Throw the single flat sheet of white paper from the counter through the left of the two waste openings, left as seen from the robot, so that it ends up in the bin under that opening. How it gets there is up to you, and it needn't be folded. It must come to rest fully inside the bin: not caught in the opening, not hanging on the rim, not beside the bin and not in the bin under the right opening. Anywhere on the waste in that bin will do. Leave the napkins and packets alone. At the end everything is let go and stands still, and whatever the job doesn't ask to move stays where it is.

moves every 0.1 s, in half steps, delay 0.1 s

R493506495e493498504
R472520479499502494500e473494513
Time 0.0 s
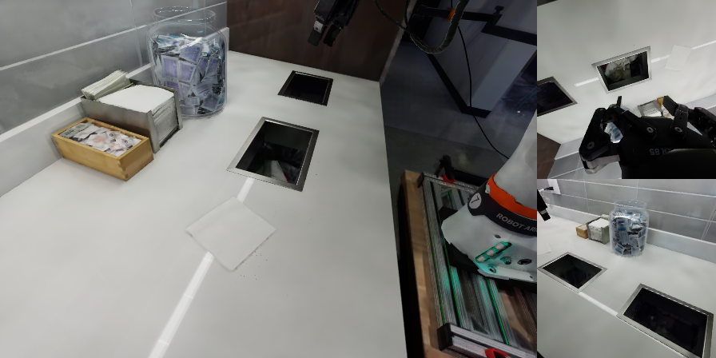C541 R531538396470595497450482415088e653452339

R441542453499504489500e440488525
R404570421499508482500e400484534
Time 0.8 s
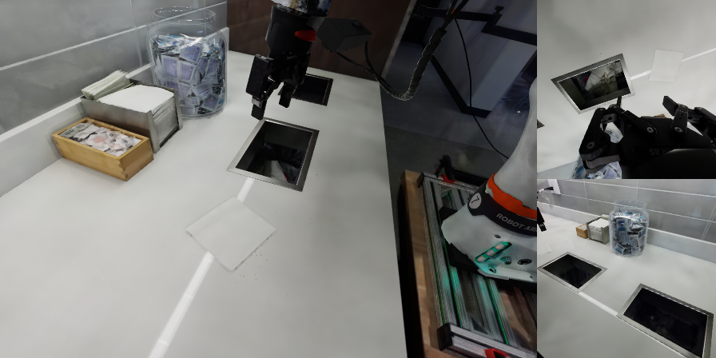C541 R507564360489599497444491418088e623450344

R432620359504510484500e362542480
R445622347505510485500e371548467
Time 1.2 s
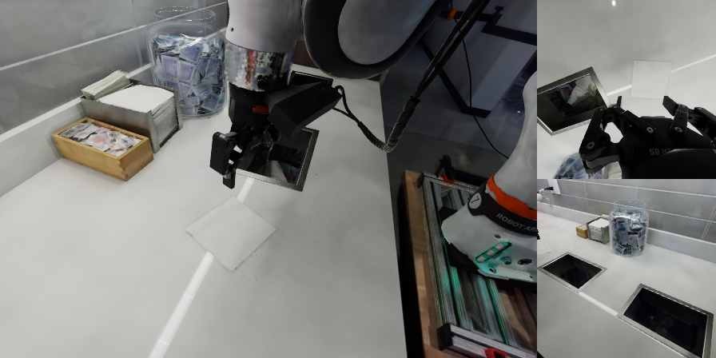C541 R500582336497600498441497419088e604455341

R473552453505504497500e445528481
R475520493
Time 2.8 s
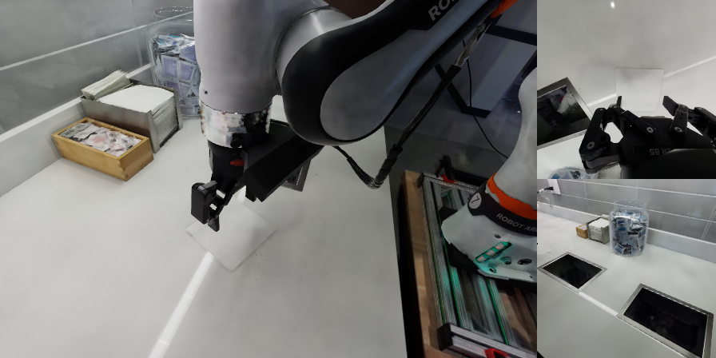C541 R496593327500600500438500422088e594460338

R493562499
R493554499
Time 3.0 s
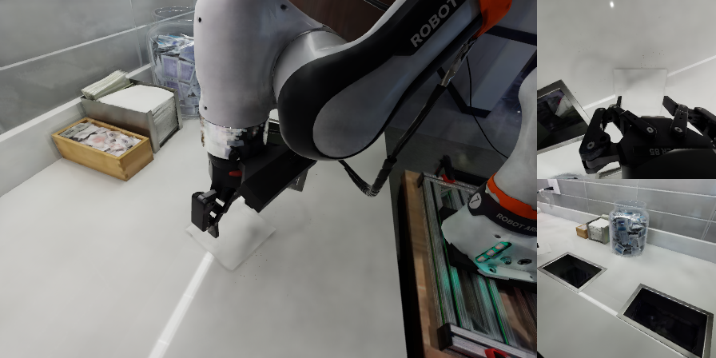C541 R496598327500600500437500422088e591462338

R495542499
R495534499
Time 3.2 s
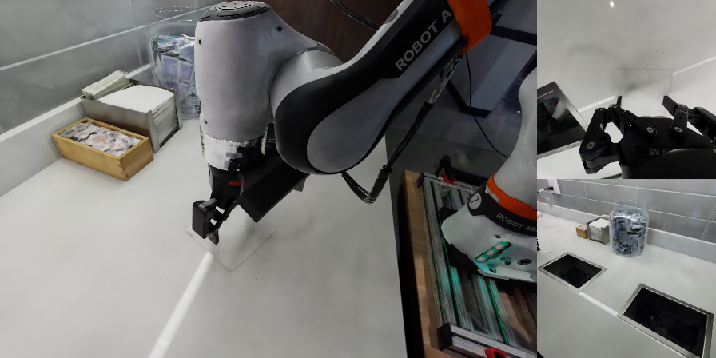C541 R496602327500600500437500422088e589464337

R495524499
R495520499
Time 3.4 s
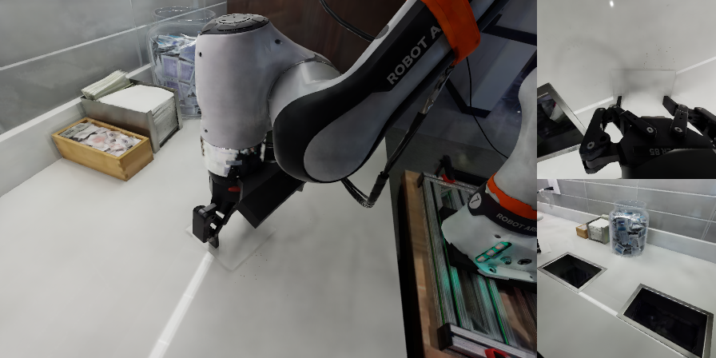C541 R496604327500600500437500422088e587465337

R495516499500500500460
R495518499500500500460
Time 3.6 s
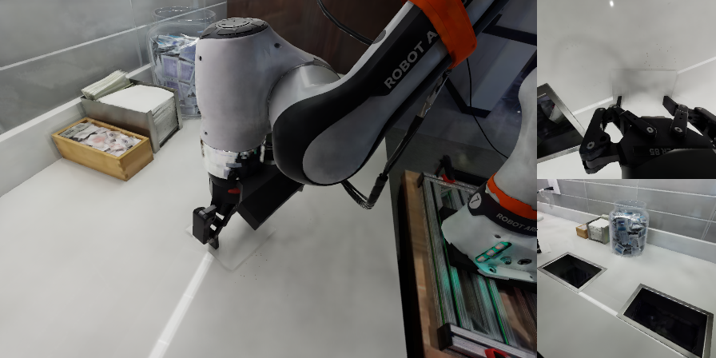C541 R496605327500600500437500422087e587465337

R496520498500500500460
R503528498499500498460
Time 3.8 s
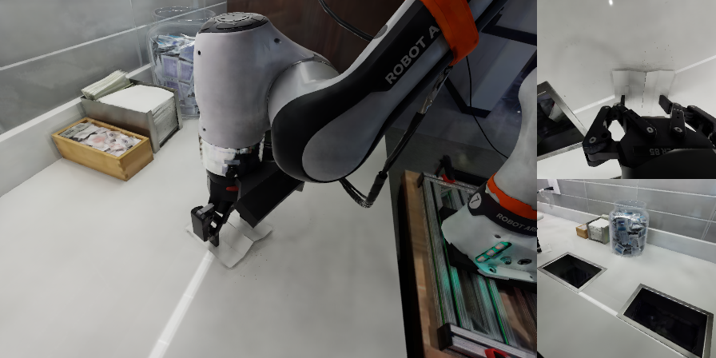C541 R494603327499600500437500422071e587464337

R507534496501500497460
R510538494500500496460
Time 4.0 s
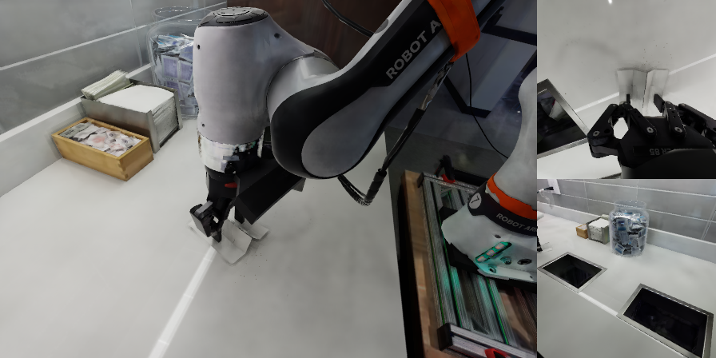C541 R494602327498600500437499422051e588464337

R511542491500498496460
R513544490500498496465
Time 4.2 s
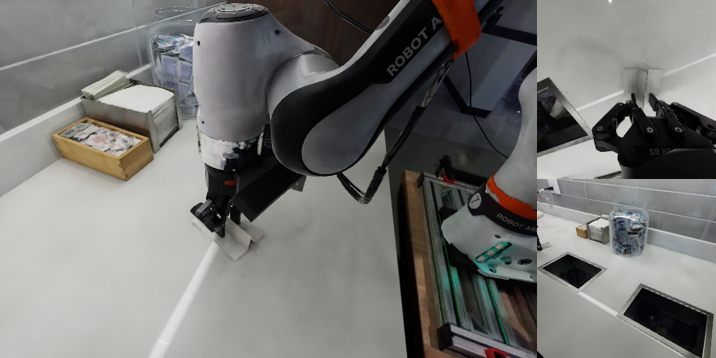C541 R493602328498600501437499422031e588464337

R514546488499498494475
R515548487499500494485
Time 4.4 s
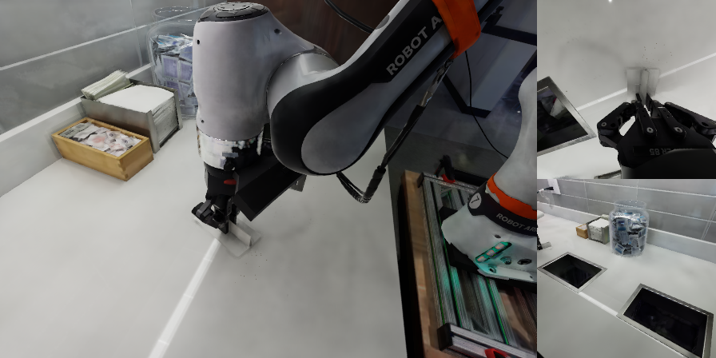C541 R493601328498600501437499422011e588464337

R515520487499500494495
R515494487
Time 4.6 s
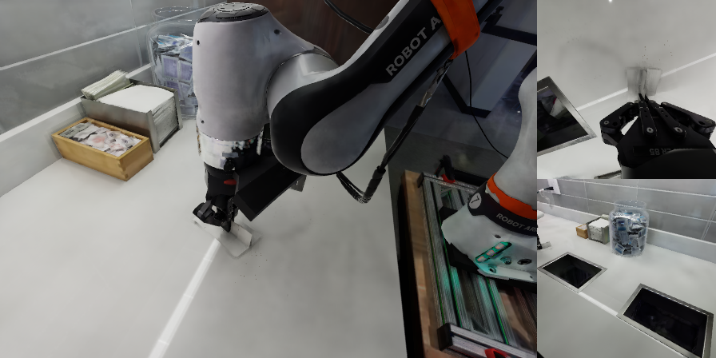C541 R493602328498600501437499422004e588464337

R515454487
R515416487
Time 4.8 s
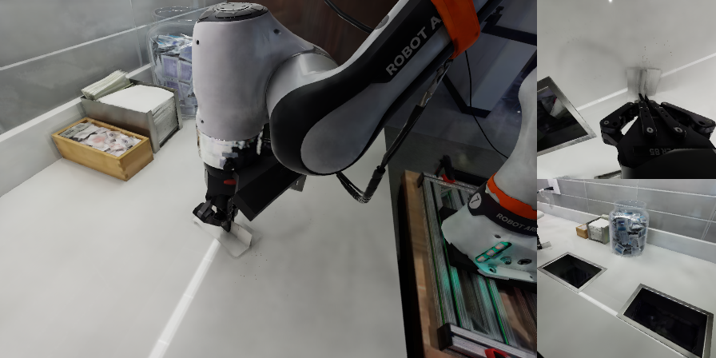C541 R493601328498600501437500422004e588464337

R515388489
R517370493
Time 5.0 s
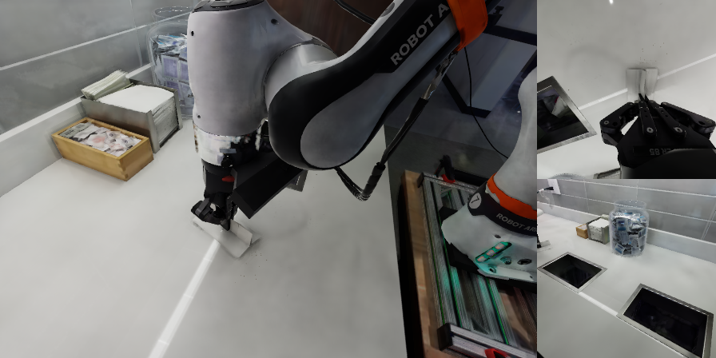C541 R493598327499600501437500422004e590463337

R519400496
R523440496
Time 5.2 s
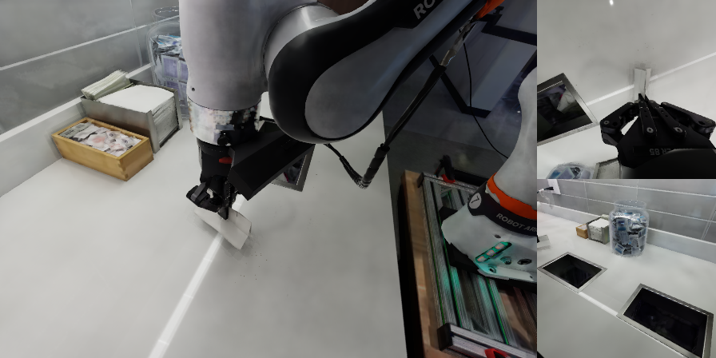C541 R492589327499600501437500422004e594460338

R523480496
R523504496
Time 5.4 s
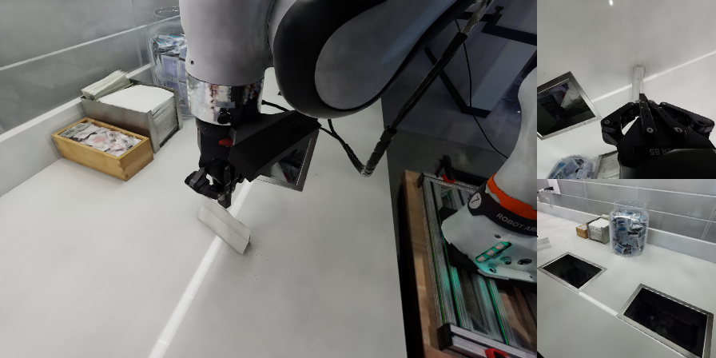C541 R492584327498600501437500422000e597459338

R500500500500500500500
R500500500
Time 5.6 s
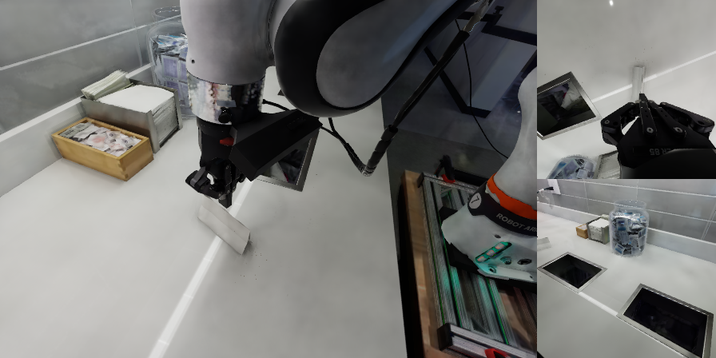C541 R493584327498600501437500422000e597459338

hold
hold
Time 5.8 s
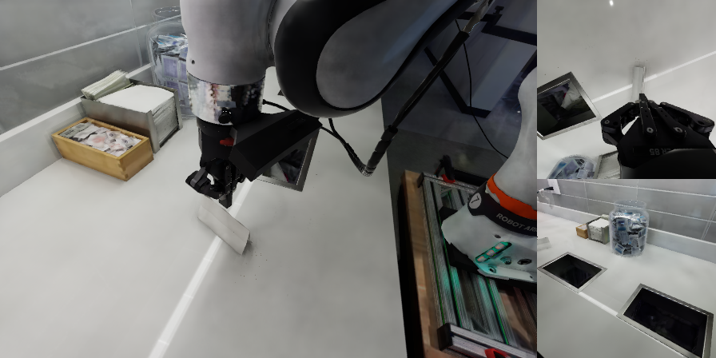C541 R493584327498600501437500422000e597459338

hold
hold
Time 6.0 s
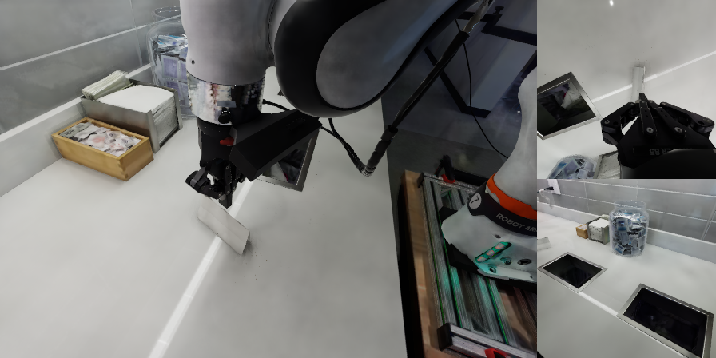C541 R493584327498600501437500422000e597459338

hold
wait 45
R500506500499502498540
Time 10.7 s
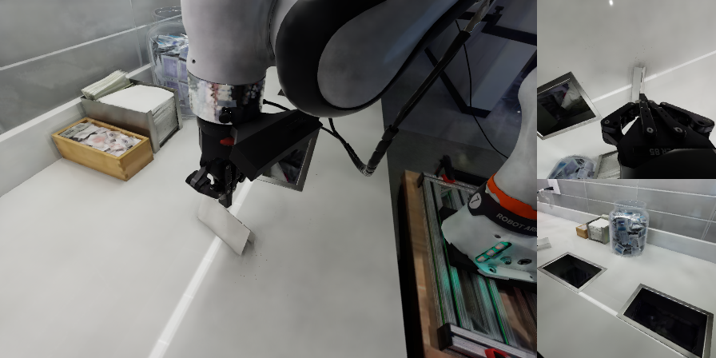C541 R493584327498600501437500422001e597459338

R502510499498506497540
R502526499498506497540
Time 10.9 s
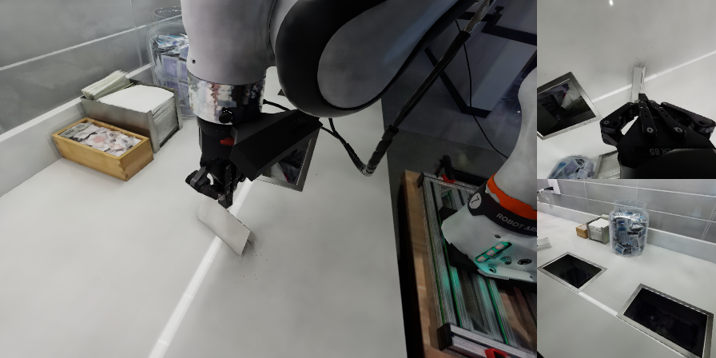C541 R493584327498600501437500422008e597459338

R499540498498504497540
R497554495498504497540
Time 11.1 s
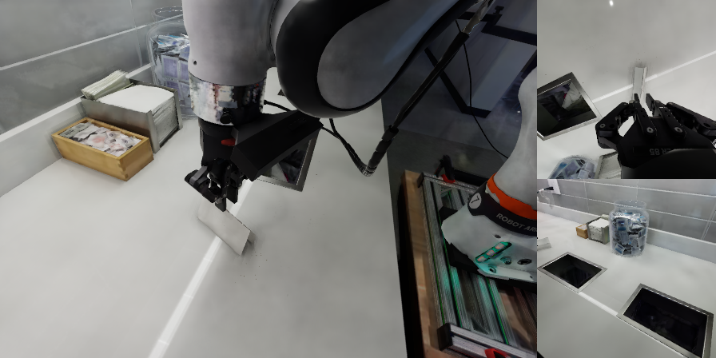C541 R493585328499600501437500423027e597459338

R494560494498504497538
R492558493496504498529
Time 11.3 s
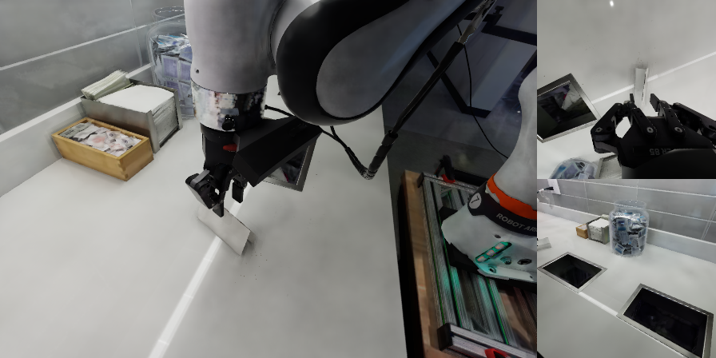C541 R494587328499600501437500423046e596459338

R490546494497504499520
R490538494497504499510
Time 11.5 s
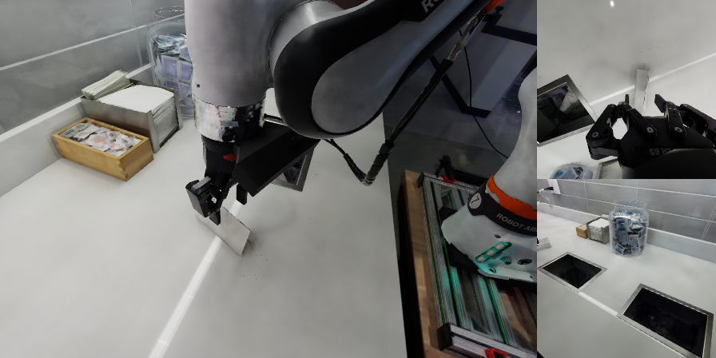C541 R494591328500600501437501423065e594460338

R492532493
R492530493
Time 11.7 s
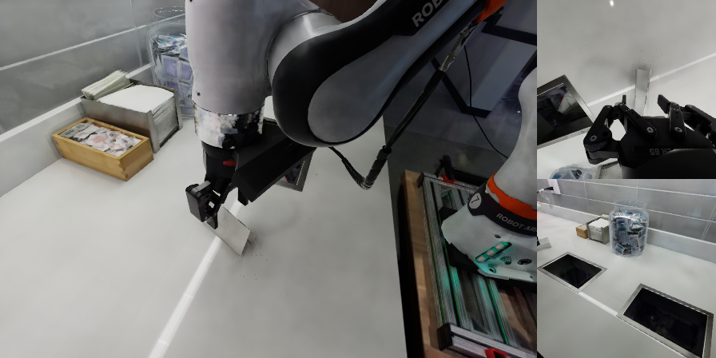C541 R494593328499600501437501423071e593461338

R492532493
R492530493
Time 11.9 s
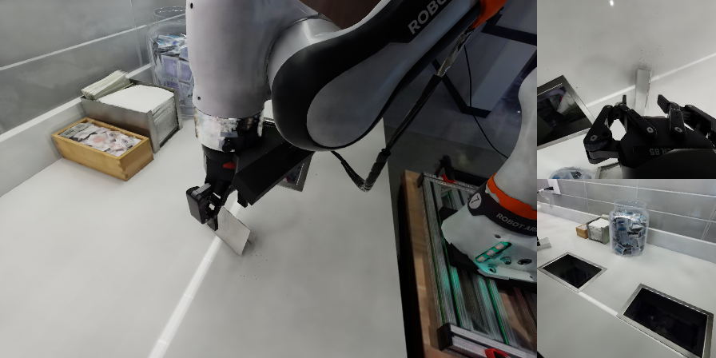C541 R494594328499600501437501423070e592461338

R492528493
R492528493
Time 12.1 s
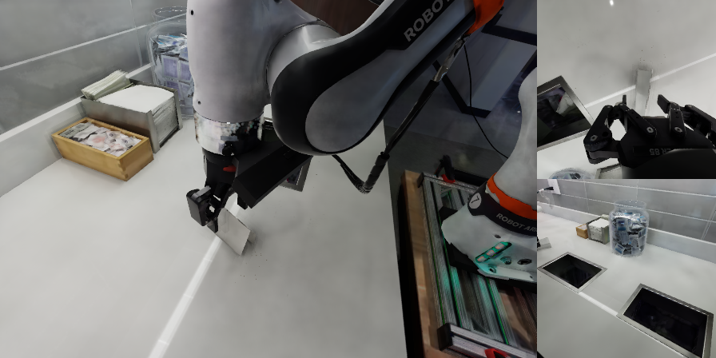C541 R494595328499600501437501423070e591462338

R492522493
R492518493
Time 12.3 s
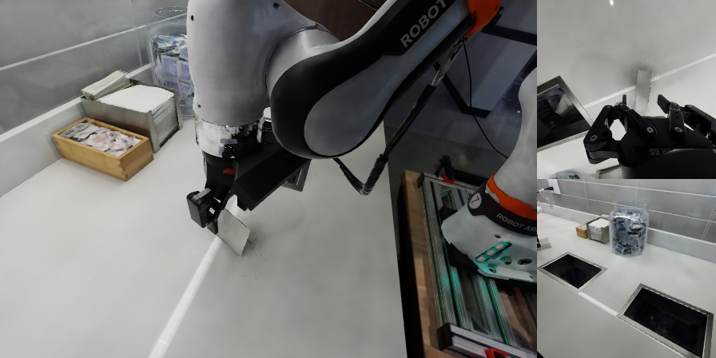C541 R494596328499600501437501423070e591462338

R492516493
R492514493
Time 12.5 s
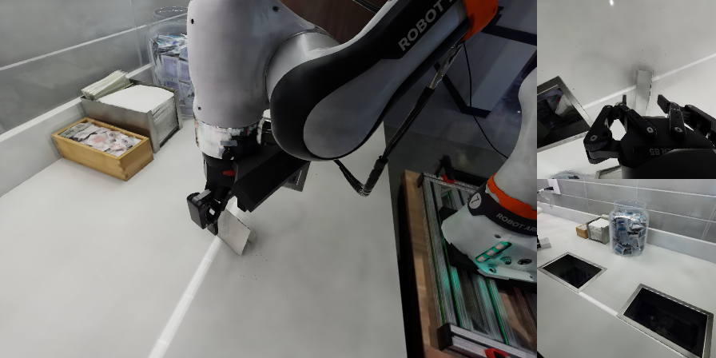C541 R494597328499600501437501423070e591462338

R492512493
R492512493
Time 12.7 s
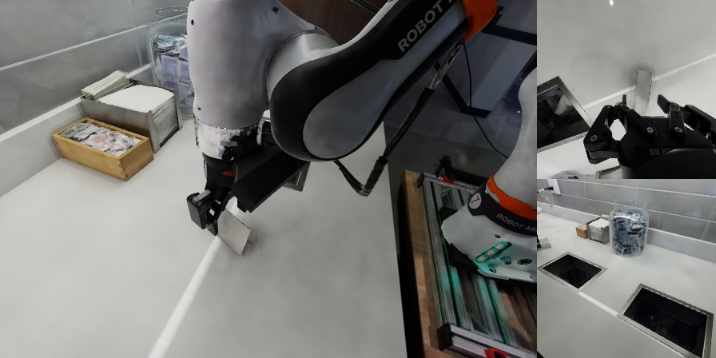C541 R494597328499600501437500423070e590463338

R491508496
R491504496
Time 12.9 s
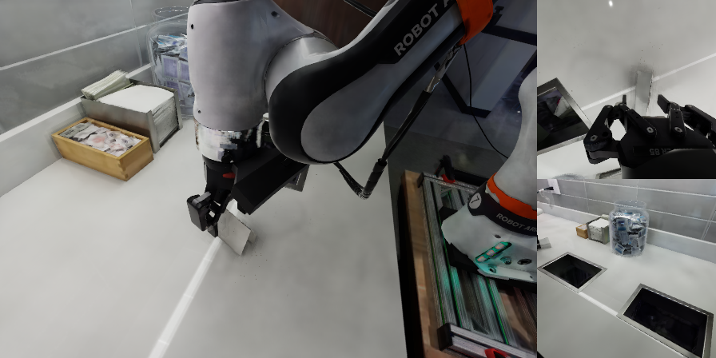C541 R494598327500600500436500423070e590463337

R492500498
R495498499
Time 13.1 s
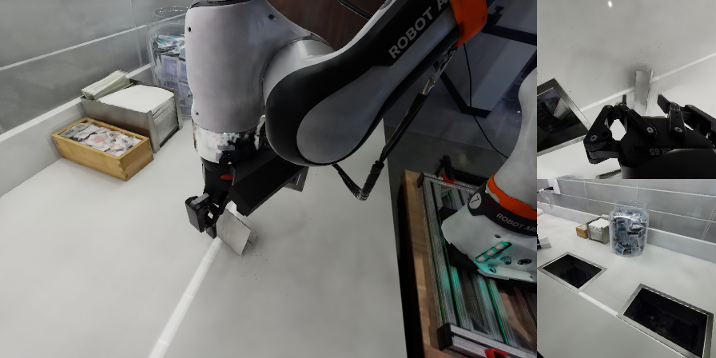C541 R493599327500600500435500424070e589463337

hold
hold
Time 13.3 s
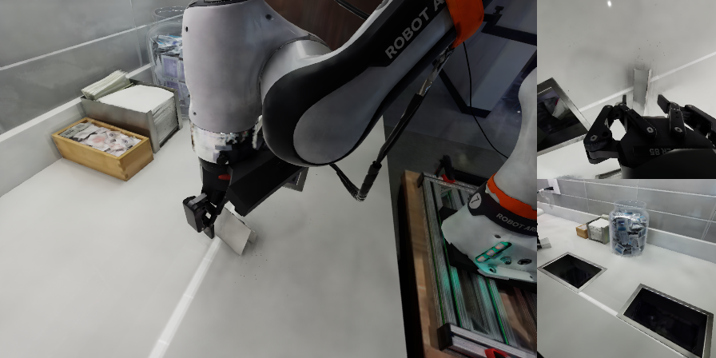C541 R492599327500600500435500424070e589464337

R504498500
R504500500
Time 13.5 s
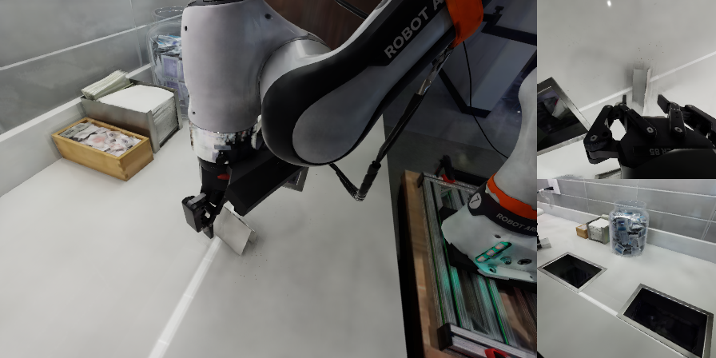C541 R492599327499600500435500424070e589464337

R504500500
R505500501
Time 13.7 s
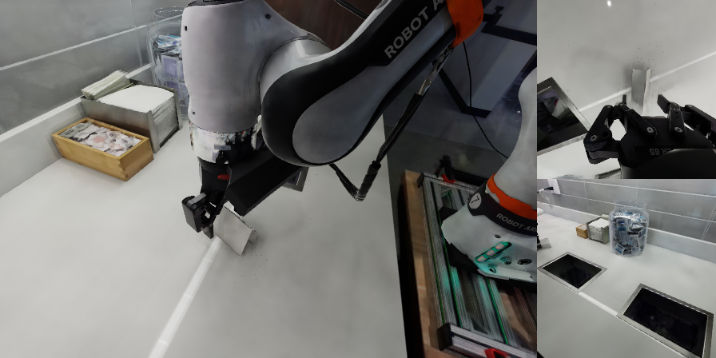C541 R492599327499600500435500424070e589464337

R505500501
R505500501
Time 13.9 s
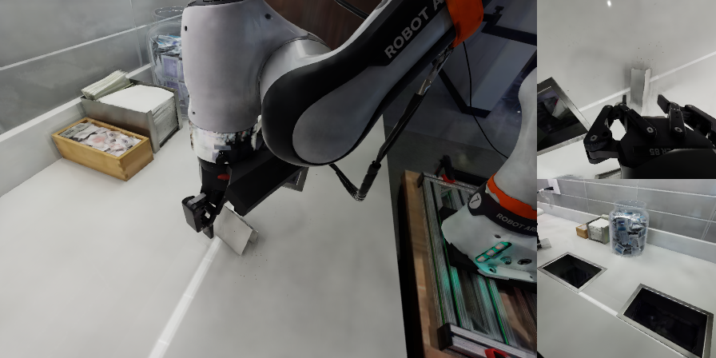C541 R492599327499600500435500424070e589464337

R505500501
R505500501
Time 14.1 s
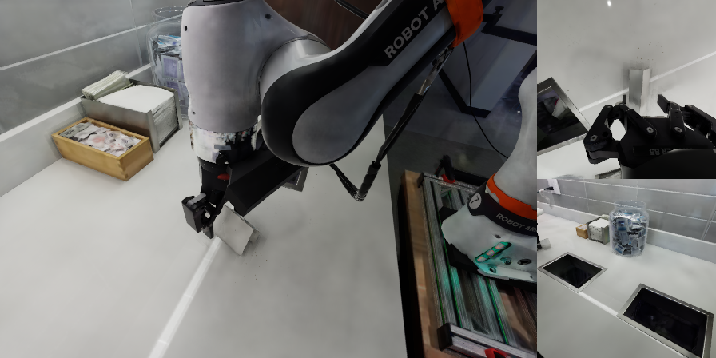C541 R492599327499600500435500424070e589464337

R505500501
R504498500
